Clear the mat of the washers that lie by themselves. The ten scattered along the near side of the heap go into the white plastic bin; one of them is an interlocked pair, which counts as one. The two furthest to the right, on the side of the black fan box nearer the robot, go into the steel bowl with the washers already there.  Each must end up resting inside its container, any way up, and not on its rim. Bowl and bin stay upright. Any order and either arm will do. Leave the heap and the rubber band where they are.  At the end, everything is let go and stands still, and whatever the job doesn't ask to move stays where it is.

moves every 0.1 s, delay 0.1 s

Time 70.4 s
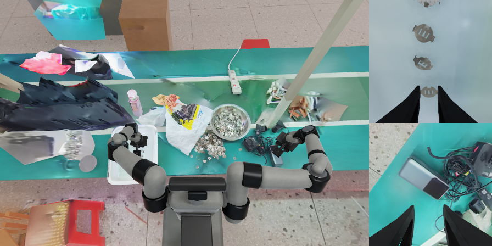C561 R633790364500600500431500572033e613695298 L427833387499600499400499501020e428720336

L500499504
L500499504
L501499504
L501499504
L500499502
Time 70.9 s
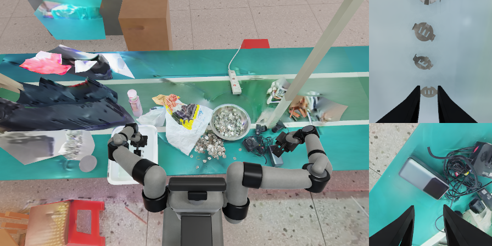C561 R633790364500600500431500572033e613695298 L428833388499600499400499501020e428720336

hold
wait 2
L500489501500500500515
L501479501500500500515
L506463498500498500513
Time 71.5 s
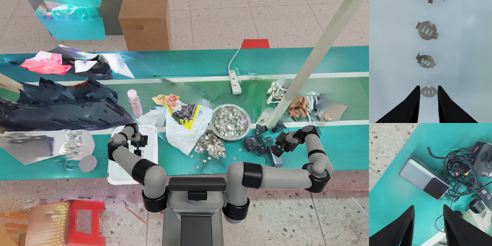C561 R633790364500600500431500572033e613695298 L429831388501600500400501501030e427717335

L507452496500496501500
L523447490500494501500
L536448486500492501500
L551459483501491500500
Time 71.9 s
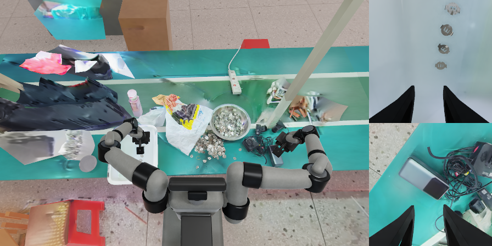C561 R633790364500600500431500572033e613695298 L440812383501600499400501492032e423704329

L556468485501490501500
L561481481499489501500
L563488482500489501500
L566496482500489501500
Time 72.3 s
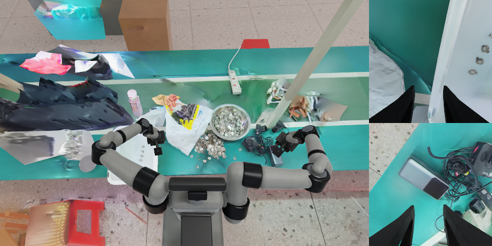C561 R633790364500600500431500572033e613695298 L465802377500600501403500475032e424696327

L569501482499489500500
L569507481499490500500
L569511480498490500500
L570519477497491500500
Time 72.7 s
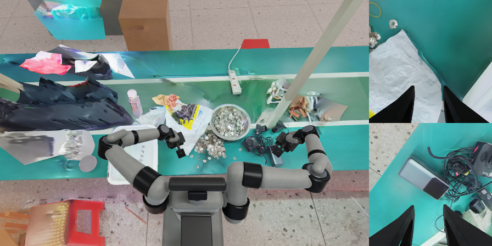C561 R633790364500600500431500572033e613695298 L492803373500600503409501459032e430701334

L570523478498491500500e532541533
L569527479498492500500e537548530
L568532478498493499500
L553538483498495499500
